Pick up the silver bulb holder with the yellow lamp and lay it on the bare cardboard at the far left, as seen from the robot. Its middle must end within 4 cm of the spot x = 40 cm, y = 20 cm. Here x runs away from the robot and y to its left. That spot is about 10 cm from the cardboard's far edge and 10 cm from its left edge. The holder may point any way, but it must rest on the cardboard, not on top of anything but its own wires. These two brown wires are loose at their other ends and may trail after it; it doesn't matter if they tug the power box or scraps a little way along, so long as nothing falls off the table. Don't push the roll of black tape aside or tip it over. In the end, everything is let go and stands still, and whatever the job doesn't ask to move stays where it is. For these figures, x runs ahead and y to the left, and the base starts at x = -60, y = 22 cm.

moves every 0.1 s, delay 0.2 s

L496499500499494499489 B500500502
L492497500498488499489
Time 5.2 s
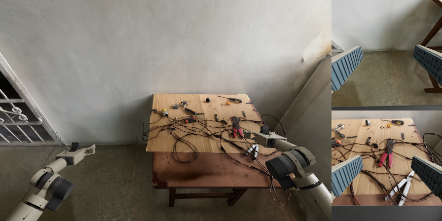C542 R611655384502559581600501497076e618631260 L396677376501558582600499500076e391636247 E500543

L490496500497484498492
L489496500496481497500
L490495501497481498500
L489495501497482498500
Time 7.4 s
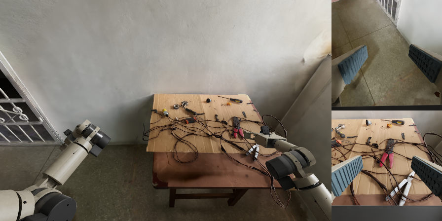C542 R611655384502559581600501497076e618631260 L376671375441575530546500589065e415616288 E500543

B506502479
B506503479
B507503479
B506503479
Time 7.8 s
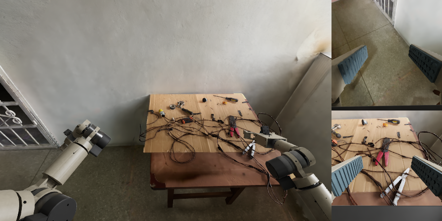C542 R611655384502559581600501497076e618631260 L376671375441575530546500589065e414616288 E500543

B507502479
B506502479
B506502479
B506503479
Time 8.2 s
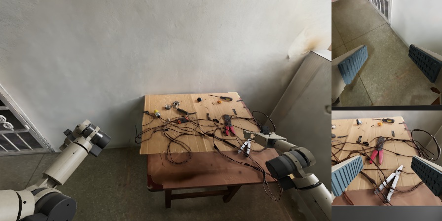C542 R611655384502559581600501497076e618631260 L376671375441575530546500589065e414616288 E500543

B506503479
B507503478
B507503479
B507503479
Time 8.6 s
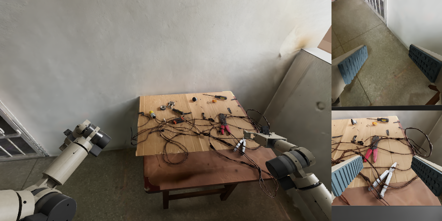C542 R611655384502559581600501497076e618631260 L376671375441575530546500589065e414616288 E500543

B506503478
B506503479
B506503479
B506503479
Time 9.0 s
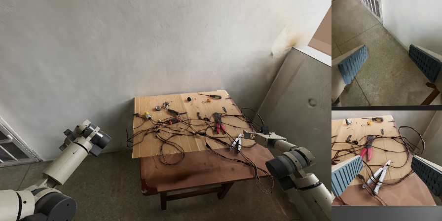C542 R611655384502559581600501497076e618631260 L376671375441575530546500589065e414616288 E500543

B506502479
B506502478
B506503478
B506503478
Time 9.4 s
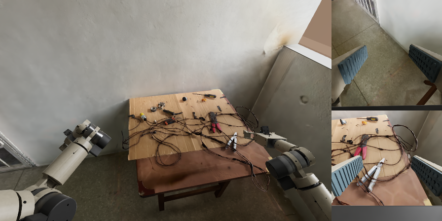C542 R611655384502559581600501497076e618631260 L376671375441575530546500589065e414616288 E500543

B506503479
B506503479
B506503479
B506503479
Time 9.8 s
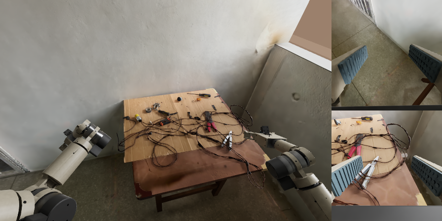C542 R611655384502559581600501497076e618631260 L376671375441575530546500589065e414616288 E500543

B506503479
B506503479
B507503478
B507503478
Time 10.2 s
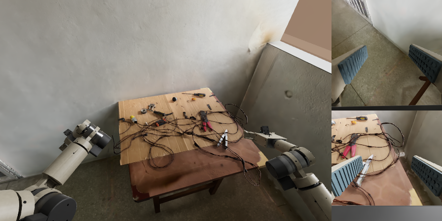C542 R611655384502559581600501497076e618631260 L376671375441575530546500589065e414616288 E500543

B507503478
B506503479
B506503479
B506503479
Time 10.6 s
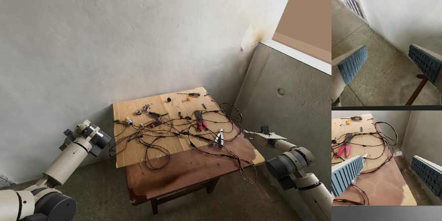C542 R611655384502559581600501497076e618631260 L376671375441575530546500589065e414616288 E500543

B506503479
B506503479
B506503479
B506503479
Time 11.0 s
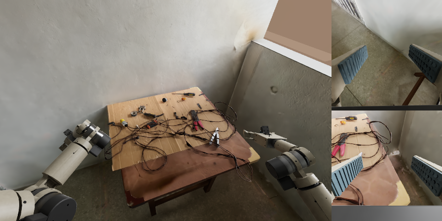C542 R611655384502559581600501497076e618631260 L376671375441575530546500589065e414616288 E500543

B506503479
B506503479
B506503479
B506503478
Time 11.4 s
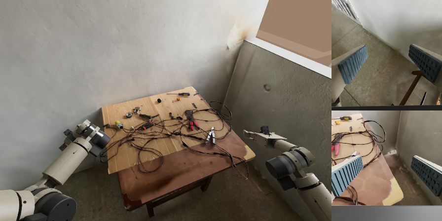C542 R611655384502559581600501497076e618631260 L376671375441575530546500589065e414616288 E500543

B506503478
B506502478
B506502479
B506502479
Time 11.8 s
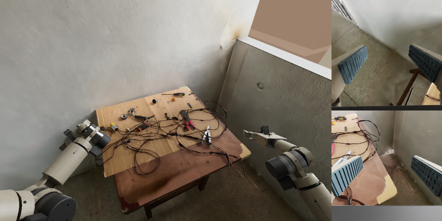C542 R611655384502559581600501497076e618631260 L376671375441575530546500589065e414616288 E500543

B506502479
B506502479
B506502478
B506502478
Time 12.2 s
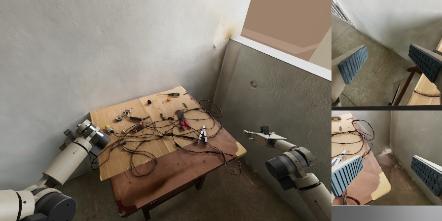C542 R611655384502559581600501497076e618631260 L376671375441575530546500589065e414616288 E500543

B507502478
B507502479
B507502479
B507502479
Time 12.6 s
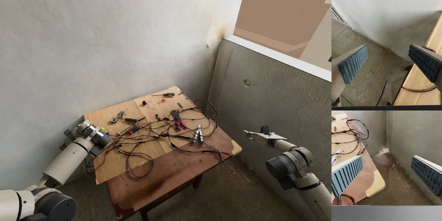C542 R611655384502559581600501497076e618631260 L376671375441575530546500589065e414616288 E500543

B506502479
B506502479
B506502479
B507501478
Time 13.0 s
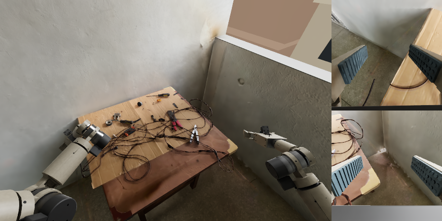C542 R611655384502559581600501497076e618631260 L376671375441575530546500589065e414616288 E500543

B507501478
B507502478
B507502479
B507502479
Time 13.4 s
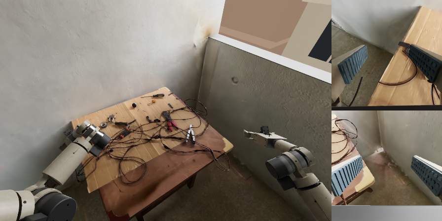C542 R611655384502559581600501497076e618631260 L376671375441575530546500589065e414616288 E500543

B507502479
B506502479
B506502479
B506502479
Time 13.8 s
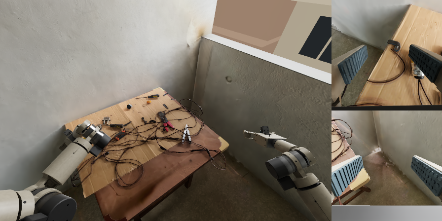C542 R611655384502559581600501497076e618631260 L376671375441575530546500589065e414616288 E500543

B507502479
B507502478
B507502478
B507502478
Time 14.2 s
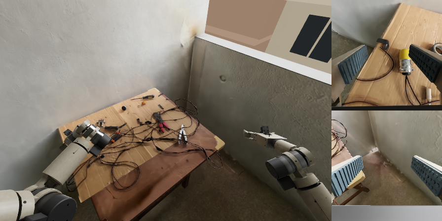C542 R611655384502559581600501497076e618631260 L376671375441575530546500589065e414616288 E500543

B506502479
B505501485
B504501490
B503500495
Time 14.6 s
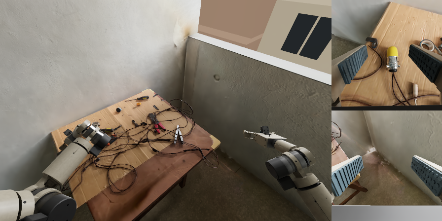C542 R611655384502559581600501497076e618631261 L376671375441575530546500589065e414616287 E500543

hold
hold
hold
hold
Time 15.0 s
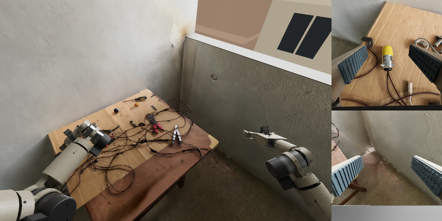C542 R611655384502559581600501497076e618631260 L376671375441575530546500589065e414616288 E500543

hold
L499510501500499500490
L498519501500499500490
L497524501500499500493
L497528501
L497521500e488500504
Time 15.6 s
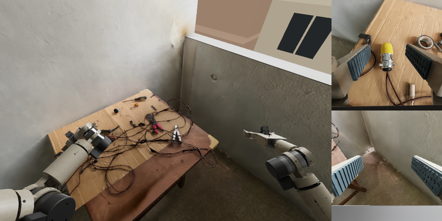C542 R611655384502559581600501497076e618631260 L376676375441575530545500589056e413616288 E500543

L498512500e489500503
L498507501
L499504501
hold
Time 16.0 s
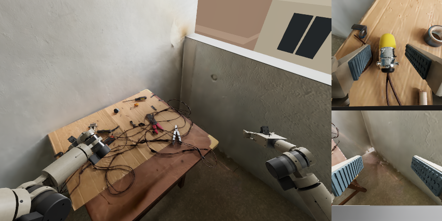C542 R611655384502559581600501497076e618631260 L375684376441575529544500590056e410616290 E500543

hold
hold
hold
L500500500500500500462
L500500500500500500462
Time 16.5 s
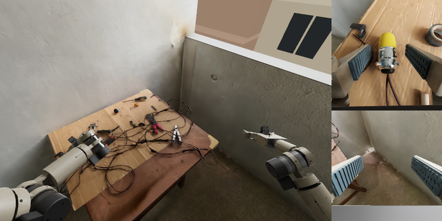C542 R611655384502559581600501497076e618631260 L375685376441575529544500590056e409615290 E500543

L500500500500500500473
L500500500500500500489
L500500500500500500489
L500500500500500500489
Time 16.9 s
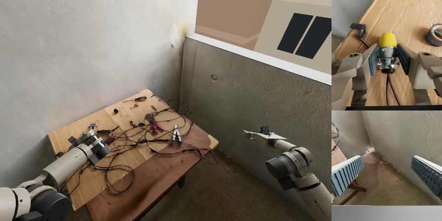C542 R611655384502559581600501497076e618631260 L375685376441575529544500590029e409615290 E500543

L500492501
L499485501
L496481506
L492477510
L495486507
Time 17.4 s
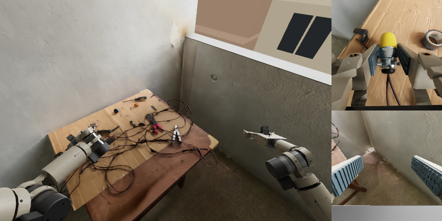C542 R611655384502559581600501497076e618631260 L374680377441575529544500590029e409615290 E500543

L499497502
hold
hold
hold
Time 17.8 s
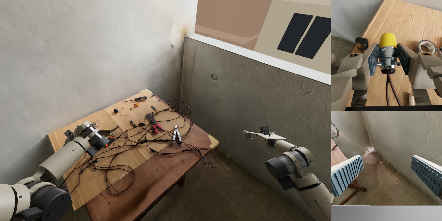C542 R611655384502559581600501497076e618631260 L372676378441575529544500590029e409614292 E500543

hold
L494498508500505500490
L488496516500510500490
L482496521500514500490
L478497526500518500490
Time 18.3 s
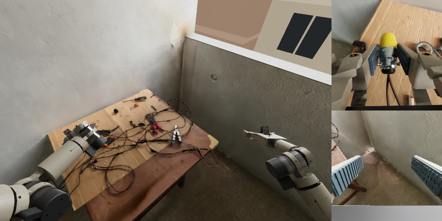C542 R611655384502559581600501497076e618631260 L371676381443575533549500587029e406614292 E500543

L477499527500518500490
L477501527500517500490
L477507527501518500490
L478512525501518500490
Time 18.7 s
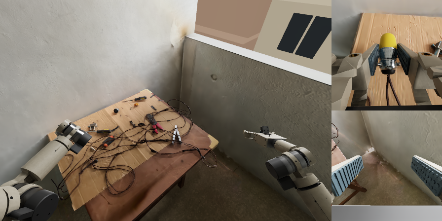C542 R611655384502559581600501497076e618631260 L362675393454575547571500570029e396615291 E500543

L483515516500511501490
L490515509500504501490
L496512505
L498508502
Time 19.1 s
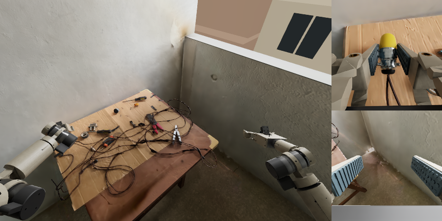C542 R611655384502559581600501497076e618631260 L354681402465575556584499554029e386613293 E500543

L499505501
L500503501
hold
hold
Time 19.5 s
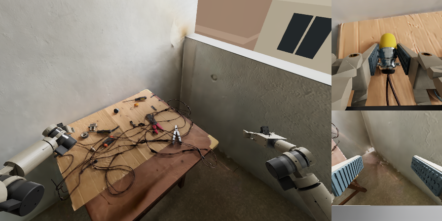C542 R611655384502559581600501497076e618631260 L353685403465575556585500553029e385611294 E500543

hold
hold
L500499500500500500523
L500499500500500500523
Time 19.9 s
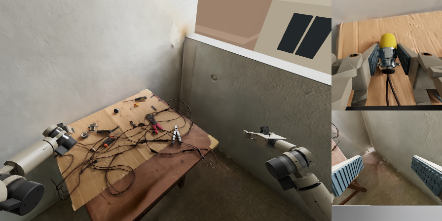C542 R611655384502559581600501497076e618631260 L353685403465575556585500553029e385611295 E500543

L500500500500500500517
hold
hold
hold
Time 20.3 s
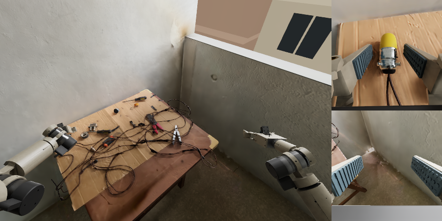C542 R611655384502559581600501497076e618631260 L353685403465575556585500553051e385611294 E500543

hold
L502488497
L504476493
L510468486
L514462479
L515468477
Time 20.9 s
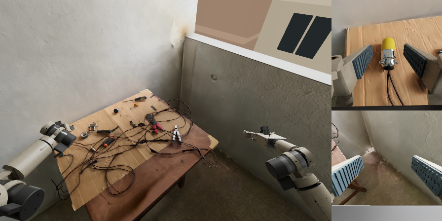C542 R611655384502559581600501497076e618631260 L355675399465575556585500553051e386615290 E500543

L514476478
L508488489
L502498499
hold
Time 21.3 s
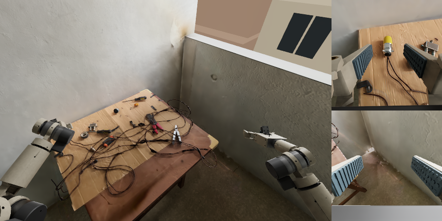C542 R611655384502559581600501497076e618631260 L360665391465575556585500553051e389621284 E500543

hold
hold
hold
hold
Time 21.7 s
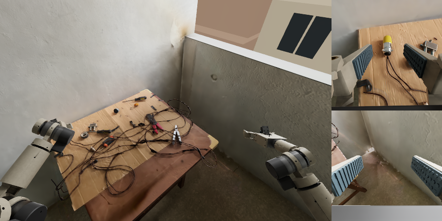C542 R611655384502559581600501497076e618631260 L361665391465575556585499553051e389621284 E500543

hold
hold
hold
hold
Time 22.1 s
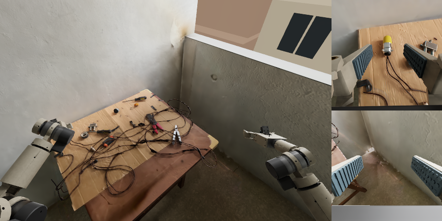C542 R611655384502559581600501497076e618631260 L361665391465575556585499553051e389621284 E500543

hold
hold
hold
hold
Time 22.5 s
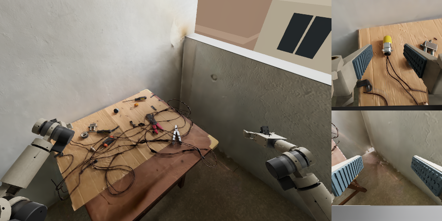C542 R611655384502559581600501497076e618631260 L361665391465575556585499553051e389621284 E500543

done
